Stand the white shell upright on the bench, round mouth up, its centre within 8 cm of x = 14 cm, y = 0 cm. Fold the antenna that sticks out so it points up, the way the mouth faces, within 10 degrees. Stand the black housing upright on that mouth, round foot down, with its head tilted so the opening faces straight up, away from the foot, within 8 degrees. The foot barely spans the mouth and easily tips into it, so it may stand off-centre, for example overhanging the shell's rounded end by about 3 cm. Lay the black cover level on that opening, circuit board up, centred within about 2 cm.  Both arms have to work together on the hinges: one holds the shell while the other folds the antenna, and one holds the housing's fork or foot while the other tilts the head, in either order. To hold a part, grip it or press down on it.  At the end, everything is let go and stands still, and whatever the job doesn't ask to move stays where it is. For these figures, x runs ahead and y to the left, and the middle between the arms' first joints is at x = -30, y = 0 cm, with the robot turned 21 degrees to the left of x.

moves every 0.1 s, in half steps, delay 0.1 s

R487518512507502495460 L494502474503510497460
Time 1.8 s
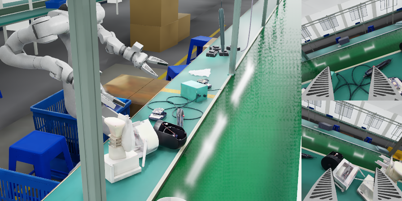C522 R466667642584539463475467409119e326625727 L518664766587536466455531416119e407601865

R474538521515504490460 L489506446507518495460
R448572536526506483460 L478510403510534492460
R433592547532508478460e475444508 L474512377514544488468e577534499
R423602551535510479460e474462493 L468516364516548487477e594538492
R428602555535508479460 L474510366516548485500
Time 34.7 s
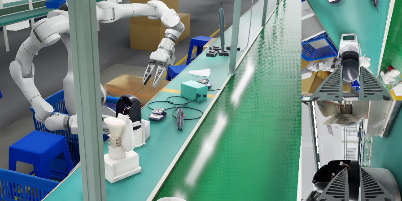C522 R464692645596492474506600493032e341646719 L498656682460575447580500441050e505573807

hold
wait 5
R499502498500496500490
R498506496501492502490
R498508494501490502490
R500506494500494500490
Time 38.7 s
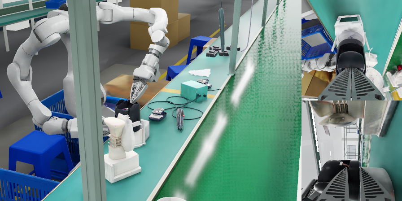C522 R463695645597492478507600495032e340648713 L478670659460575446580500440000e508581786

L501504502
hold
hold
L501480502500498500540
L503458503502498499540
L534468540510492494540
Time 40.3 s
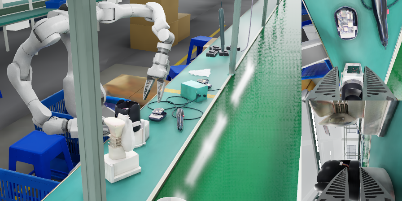C522 R463695645597492478507600495032e340648713 L502687708478589461587500451074e502577816

L541554606509492494500
L537548595509494494500
L533542586507494497500
L523528557506496498500
L515520537
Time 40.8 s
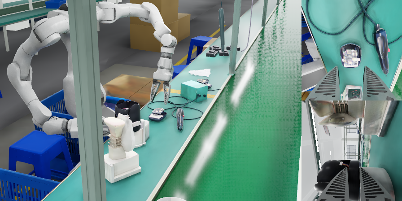C522 R463695645597492478507600495032e340648713 L511700732484593467589500455074e496580828

L504508516
L500502506
hold
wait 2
L498518494
L495536489500498500500
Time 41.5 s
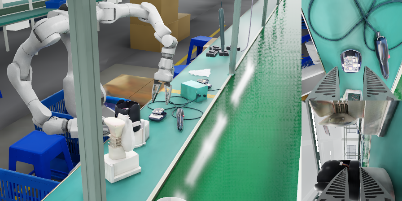C522 R463695645597492478507600495032e340648713 L512702735484593468590500456074e495581829

L492554480
L491562473499494498500
L492550480
L497534488
L504516494
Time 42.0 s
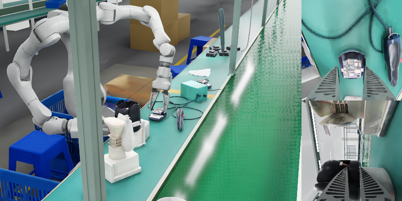C522 R463695645597492478507600495032e340648713 L510713731484593468590500457074e498586825

L505508496
L507502495
L507502495
L507502495
L507500495
L504500498
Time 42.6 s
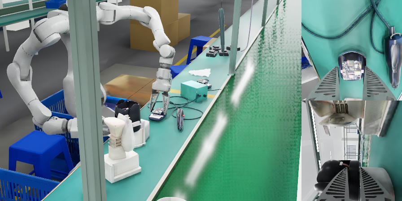C522 R463695645597492478507600495032e340648713 L510714731485593468591500458074e499587824

hold
hold
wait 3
L502500499500500500495
L500500500500500500495
L500500500500500500490
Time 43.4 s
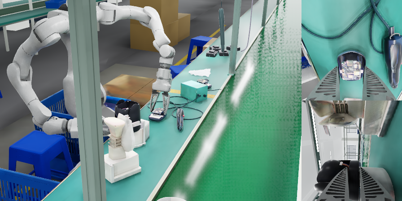C522 R463695645597492478507600495032e340648713 L510715731485593467591500458070e499587824

L500500500500500500490
L500500500500500500490
L500500500500500500490
L500500500500500500490
L500500500500500500490
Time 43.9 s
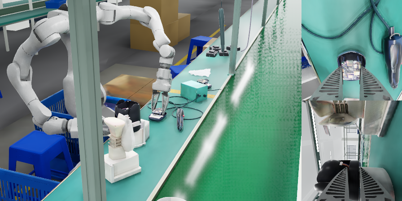C522 R463695645597492478507600495032e340648713 L510715731485593467591500458051e499587824

L500500500500500500495
L500500500500500500495
L500500500500500500495
L500500500500500500505
L499474498
L498448494500504500500
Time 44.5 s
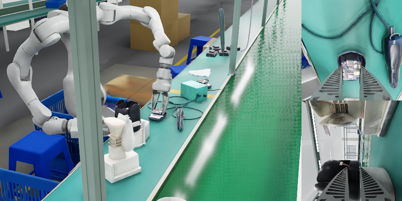C522 R463695645597492478507600495032e340648713 L510714731485593467591500458050e499586824

L489410474500508500500
L476386458501512502500
L465382436500514500500
L460388423500514500500
L453392417501516502500
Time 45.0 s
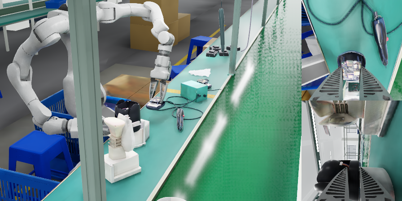C522 R463695645597492478507600495032e340648713 L506691720484593468588499453050e500577821

L453394417501516502500
L452400414502514499500
L450406410502514499500
L444420400502514499500
L439430393501512502500
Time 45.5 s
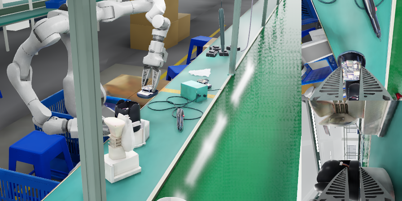C522 R463695645597492478507600495032e340648713 L496667698481593469583499444050e504565802

L436446386501510502500e491452378
L437458381503510501500e480452370
L445464371498510496500
L436470370499508498500
L443492396500506500500
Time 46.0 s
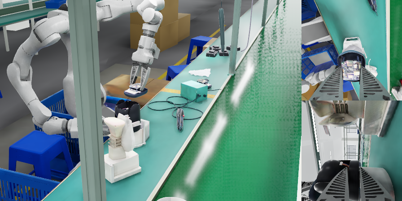C522 R463695645597492478507600495032e340648713 L482656669478593471579500438050e501557774

L447510418500506500500e460490413
L465518452e473492449
L483514470
L493508488
L493504494
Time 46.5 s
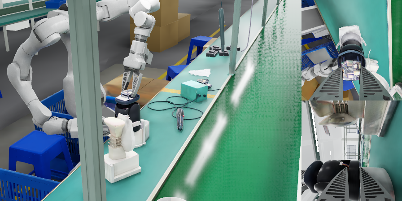C522 R463695645597492478507600495032e340648713 L474658655478594472577500436050e495556757

L497500497
L497500497
L497500497
hold
hold
hold
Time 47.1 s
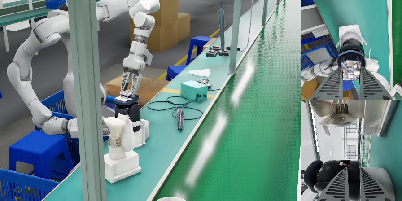C522 R463695645597492478507600495032e340648713 L473658655477593472577500436050e495556757

L499504498497498499500
L501508497
L502508499497496499500
L503508501
L502510504
L502508504e496494495
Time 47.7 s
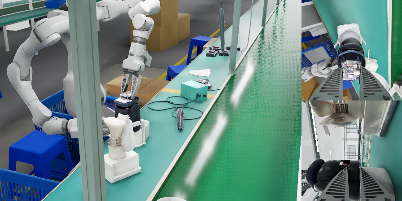C522 R463695645597492478507600495032e340648713 L473660654479593470578497437050e496558758

L503510501e494494496
L500500500
L500500500
hold
hold
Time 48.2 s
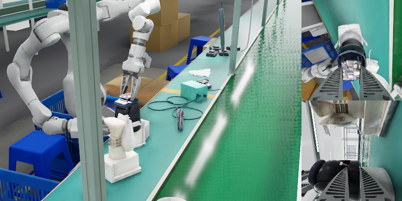C522 R463695645597492478507600495032e340648713 L473662654478593470578498437050e496558758

L506502500
L508504499
L506508498
L502510499
L500508500
L500500500
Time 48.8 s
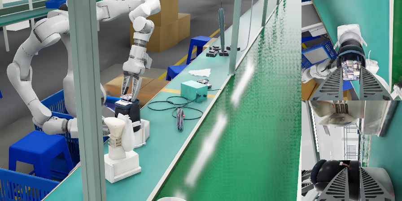C522 R463695645597492478507600495032e340648713 L473663654479593470578498438050e496558758

hold
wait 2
R502500499499500498515 L500500500500500500520
R502500499499500498515 L500500500500500500520
R502500499500500500514 L500500500500500500514
R503498501
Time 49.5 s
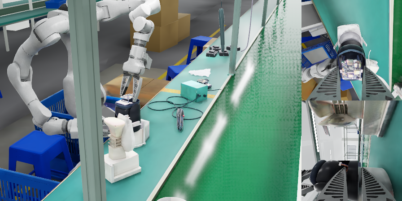C522 R463695644597492478507600495043e340648713 L473663654478593470578498438068e496558758

hold
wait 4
R484500504 L505478507
R471502508 L510458515
R443504513 L498444542
R421502517 L479442565
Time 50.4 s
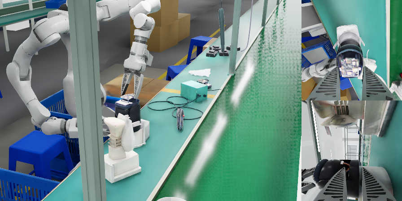C522 R460694646597490478509599495045e338647714 L474658655479593469578497438069e497556760

R414500518 L478462558
R419498518 L488482539
R441498513 L493494520
R461500510 L500498506e491478504
R480500504 Le489480500
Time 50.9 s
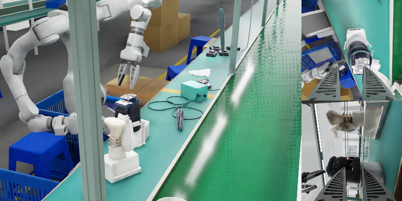C522 R443693649597491478508600495045e331639716 L470652666478593470578498437069e498552769

R492502501 L504494494
L500496496
L499496498
hold
hold
hold
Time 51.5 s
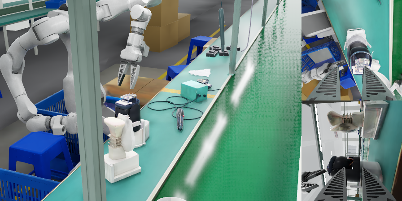C522 R442693649597491478508600495045e330638716 L470652665479593470578498438069e497550769

hold
hold
hold
hold
hold
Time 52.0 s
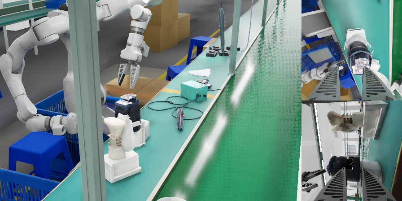C522 R442693649597491478508600495045e330638716 L470652665478593470578498438069e497550769

hold
hold
hold
hold
hold
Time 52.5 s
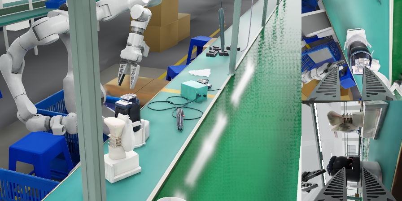C522 R442693649597491478508600495045e330638716 L470652665478593470578498438069e497550769

hold
hold
hold
hold
hold
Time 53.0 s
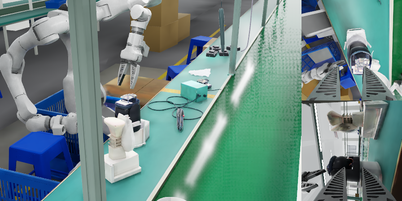C522 R442693649597491478508600495045e330638716 L470652665478593470578498438069e497550769

done
